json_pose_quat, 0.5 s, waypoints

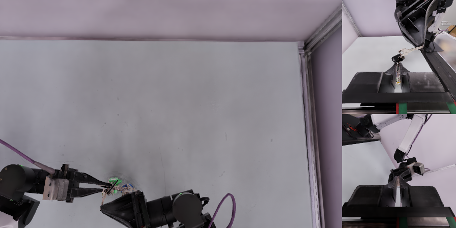R 258 -3 249, -29 96 -1, 42 13 90, 7. L 309 17 186, -8 -100 0, -100 8 2, 7. Camera 322 -140 1016, 20 0 -98, 2 -100 0
{"right": {"position": [0.258, -0.003, 0.249], "rotation": [0.259, -0.060, -0.707, -0.656], "gripper": 0.007}, "left": {"position": [0.309, 0.017, 0.186], "rotation": [0.523, 0.487, -0.515, 0.474], "gripper": 0.007}}

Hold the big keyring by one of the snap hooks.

{"right": {"position": [0.257, -0.003, 0.252], "rotation": [0.252, -0.053, -0.706, -0.659], "gripper": 0.000}, "left": {"position": [0.307, 0.017, 0.187], "rotation": [0.524, 0.483, -0.517, 0.474], "gripper": 0.022}}
